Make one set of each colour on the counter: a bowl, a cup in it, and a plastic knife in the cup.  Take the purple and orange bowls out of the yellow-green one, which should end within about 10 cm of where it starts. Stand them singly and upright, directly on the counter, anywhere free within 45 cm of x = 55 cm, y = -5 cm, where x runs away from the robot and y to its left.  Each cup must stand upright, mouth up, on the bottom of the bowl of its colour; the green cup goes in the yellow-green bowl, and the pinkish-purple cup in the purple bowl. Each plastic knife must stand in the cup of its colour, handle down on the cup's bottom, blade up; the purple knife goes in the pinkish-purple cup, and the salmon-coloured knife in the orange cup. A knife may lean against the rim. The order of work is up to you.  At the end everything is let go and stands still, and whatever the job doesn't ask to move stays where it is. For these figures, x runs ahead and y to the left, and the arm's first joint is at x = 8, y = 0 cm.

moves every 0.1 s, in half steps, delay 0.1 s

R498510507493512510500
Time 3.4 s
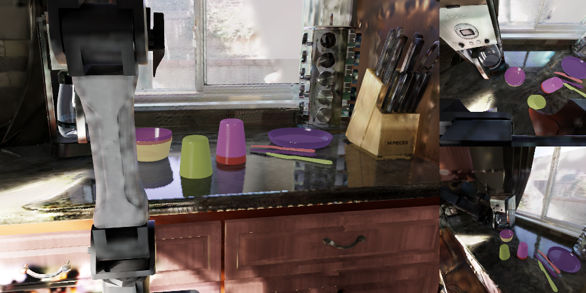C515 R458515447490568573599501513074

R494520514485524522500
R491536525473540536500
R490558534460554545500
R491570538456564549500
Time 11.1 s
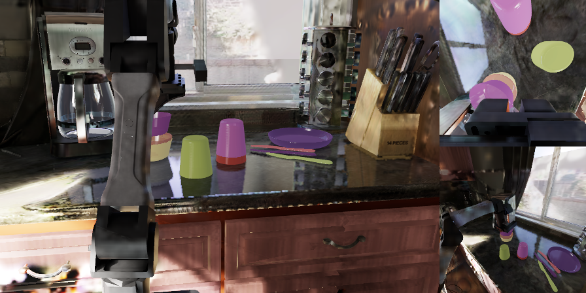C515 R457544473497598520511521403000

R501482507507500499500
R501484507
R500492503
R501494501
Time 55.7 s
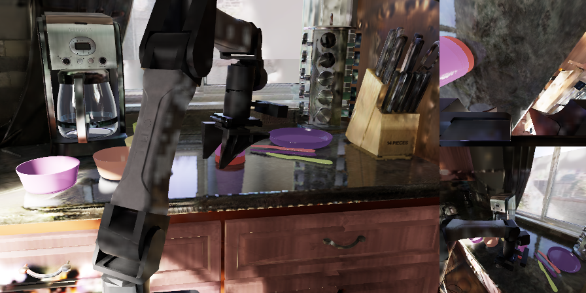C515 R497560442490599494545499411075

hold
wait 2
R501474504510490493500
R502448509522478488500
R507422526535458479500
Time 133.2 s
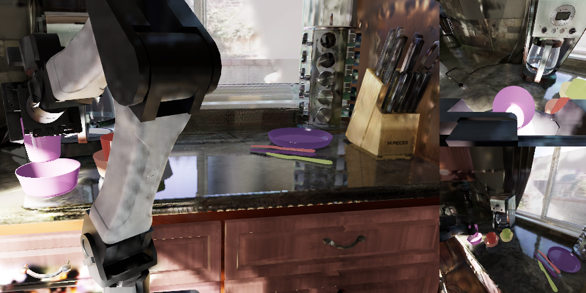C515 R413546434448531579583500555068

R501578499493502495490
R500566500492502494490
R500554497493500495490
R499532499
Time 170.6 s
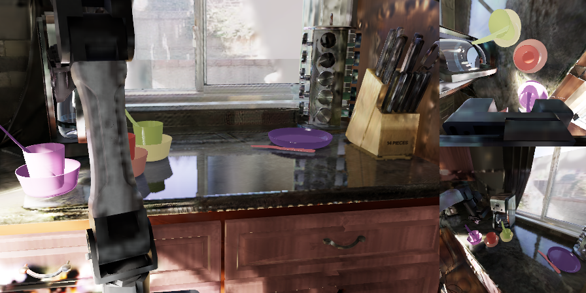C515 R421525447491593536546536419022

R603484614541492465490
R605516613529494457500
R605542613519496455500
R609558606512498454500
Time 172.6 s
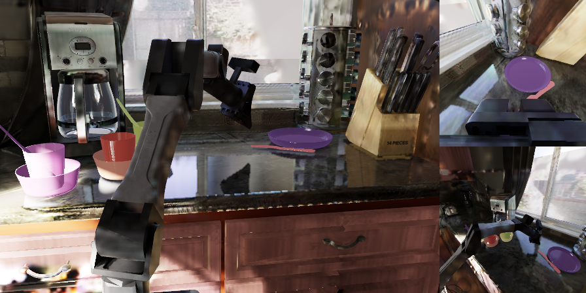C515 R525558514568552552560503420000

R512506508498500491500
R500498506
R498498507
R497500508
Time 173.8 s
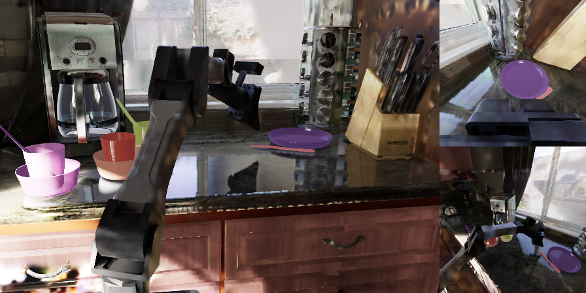C515 R529559514571549551559499419000

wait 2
R507518507
R519532515
R523546516
R522550515
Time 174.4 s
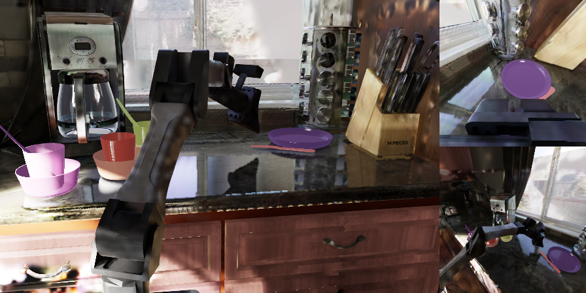C515 R529562516571549551559499419000

R519538509
R518526502
R516524496
R513534491
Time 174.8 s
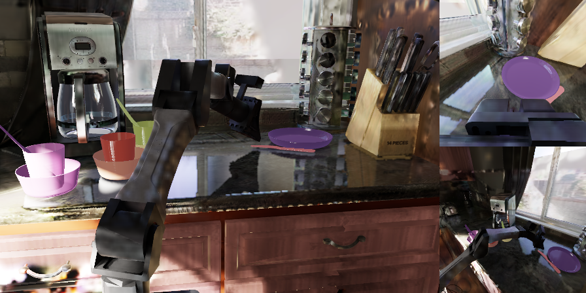C515 R530568519571547552559500419000

R510536485493500504500
R510524488494500503500
R509518475496512504500
R507520461496524504500
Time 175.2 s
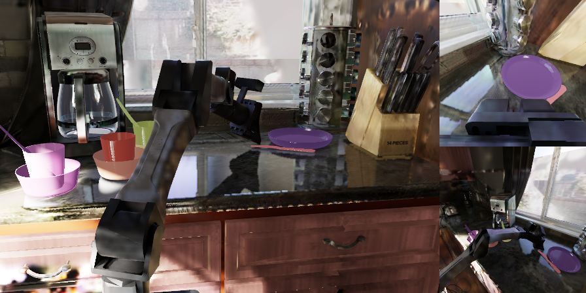C515 R530570519571547552559499419000

R505520441496538504500
R504518425494546503500
R505516414493546501500
R506516410493544501500
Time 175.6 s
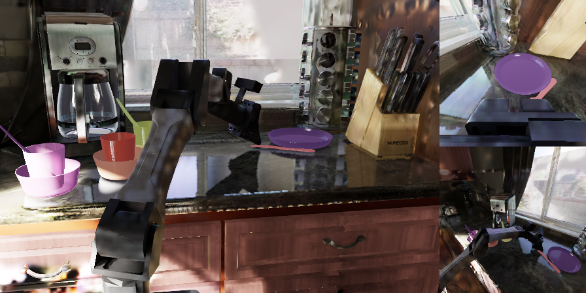C515 R530570515578546542547502412000

R509516407493536501500
R512516407493530501500
R513516409491522502500
R515518413490516501500
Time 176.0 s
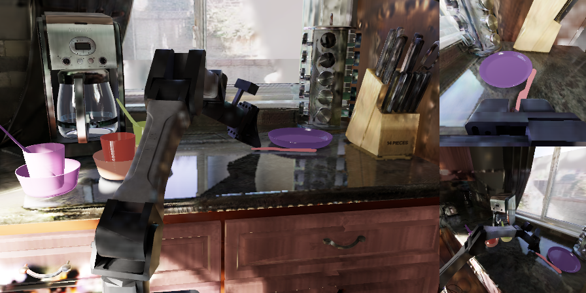C515 R529570505583546530533503405000

R515498431489512502500
R518476448489508502500
R518452461491506502500
R520426471496506501500
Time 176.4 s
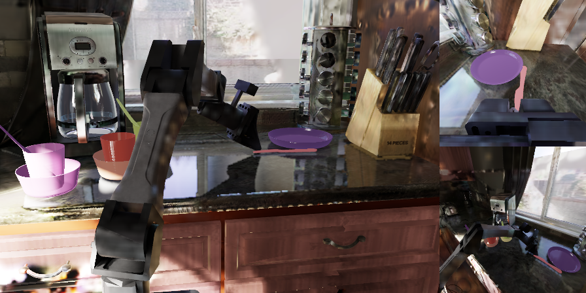C515 R529570499584548525529499404000

R543418482504506499514
R564412501517504495512
R584434499517504492526
R594454495516502491512
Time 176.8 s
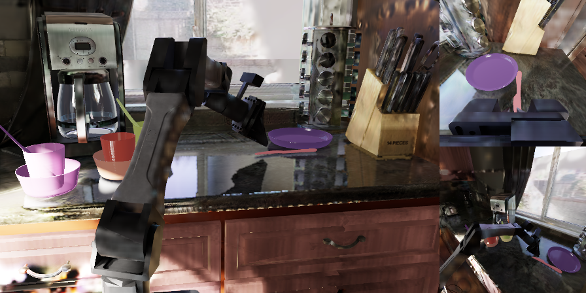C515 R534564497585547523527498404018

R584466493513500493518
R570484484504496496509
R538498482497494500506
R513500485494494503500
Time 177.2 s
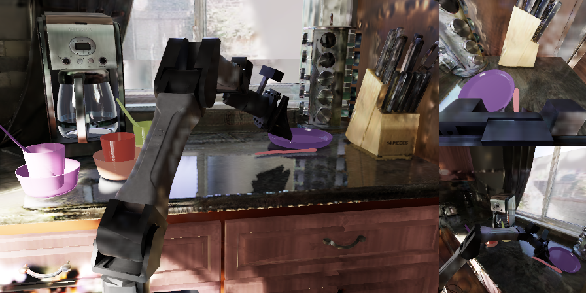C515 R548560498588540524524505403040

R500492492497494503500
R497488494
R497488494
R499488493
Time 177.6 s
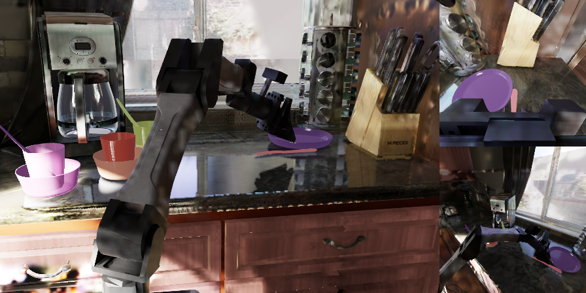C515 R549562497588541524525503403038

R500484494
R502478496
R504472496
R504472496
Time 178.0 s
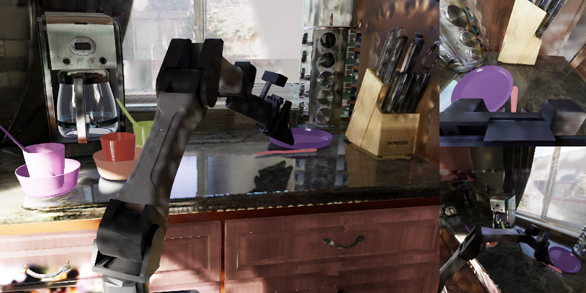C515 R548563497587543526527502404038

R504482496
R503494497
R501506499
R500508500
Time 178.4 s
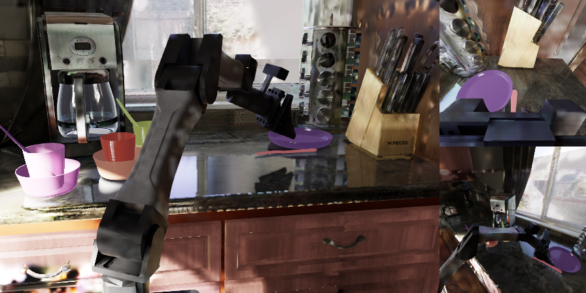C515 R549559496587541526527504404038

R500508500
R500508500
R500508500
R500508500
R500508500
R500508500
R500508500
R504522502
R508534506
R507550505494502503500
R506564500490502504500
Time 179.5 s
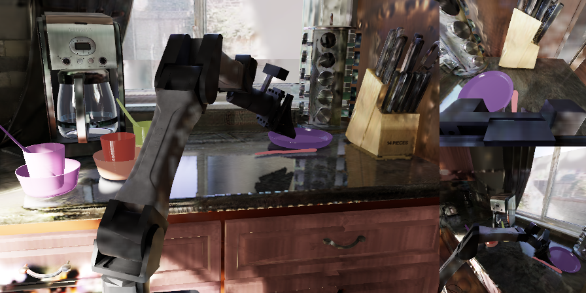C515 R549559497587540527527506404038

R504572502488502505500
R503570500488502505500
R503562500490502504500
R503554500491502502500
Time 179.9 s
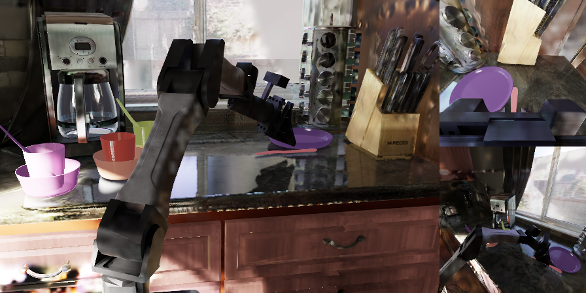C515 R549565497587542525527503404038

R501552499491502502500
R501554499491502502500
R503548497491502502500
R501544499493502504500
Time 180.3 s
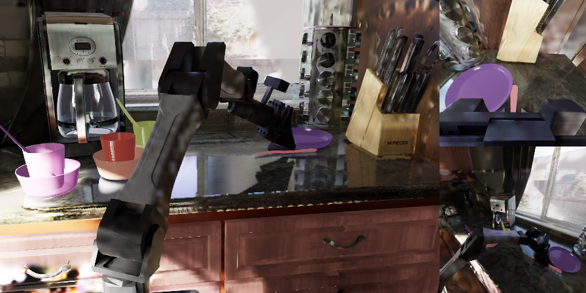C515 R549567497587543525527501404038

R501540499494502503500
R503536500494502503500
R503536500494502503495
R503534500494502503495
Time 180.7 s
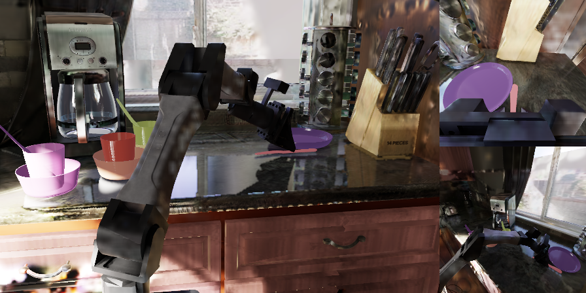C515 R549568497587544524527500404037

R503526500496502501490
R504518502499500501490
R503518500499500501490
R503518497497500500491
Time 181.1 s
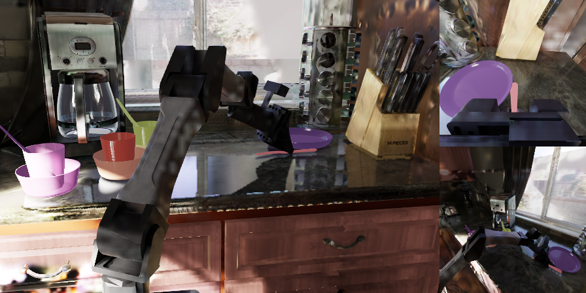C515 R549570497587544524526500404018

R501518499497500500495
R503518497496500501492
R502516496496500501493
R501516499496500501495
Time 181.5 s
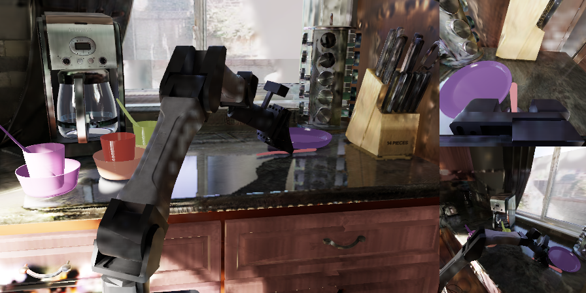C515 R549570497587544524526500403015

R501516499496500501505
R499508487499500501500
R498500477
R496492469501498501500
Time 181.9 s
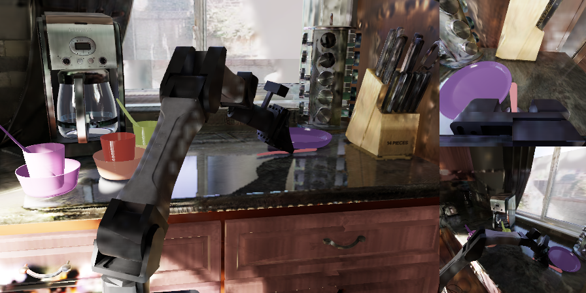C515 R550570497587543523525501403015

R492482459
R493458460501498501500
R493434471504498499500
R495406477512498495500
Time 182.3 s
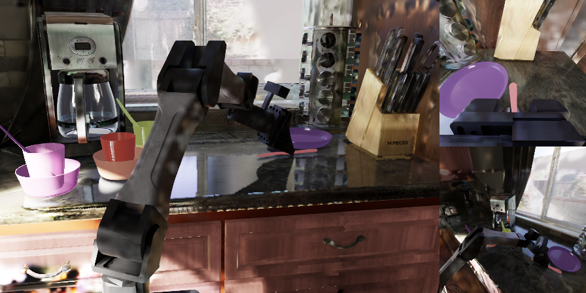C515 R549570495587543524526503403015

R496376481517498492500
R495360486522498491500
R492348491524498491500
R489364494523498492500
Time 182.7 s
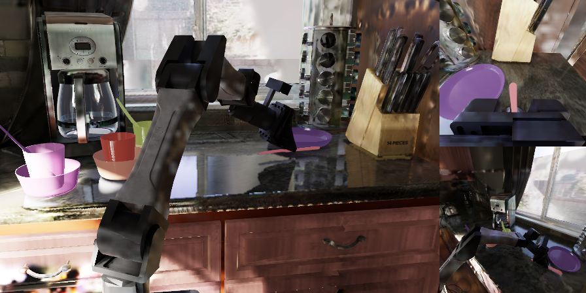C515 R550566492588542524525503403015

R487388495519496494500
R487406498516496494500
R487414498514496495500
R489414497514496495500
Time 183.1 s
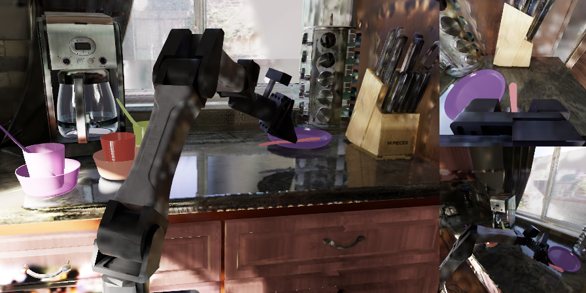C515 R550561492588540525525506403015

R489414497514496495500
R489416497514498495500
R490430498512498495500
R492452500509498498500
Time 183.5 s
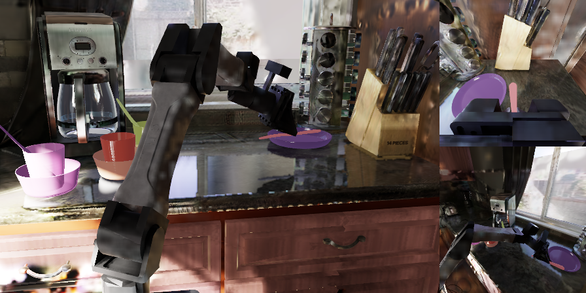C515 R550555492588538527526509404015

R493480501
R496500501
R497508503
R499508501
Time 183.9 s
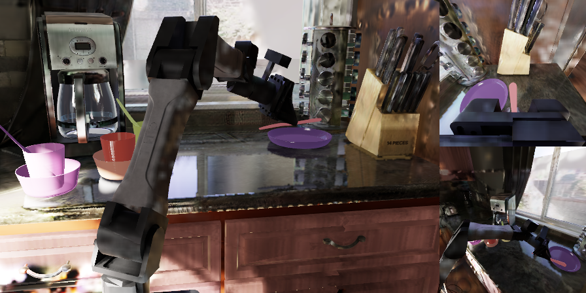C515 R550549491589536529526512404015

R499508501
R499506501
R499506501
R499506501
R499506501
R499506501
R499506501
R474494505504496507500
R450480508509490513500
R408452512520484525500
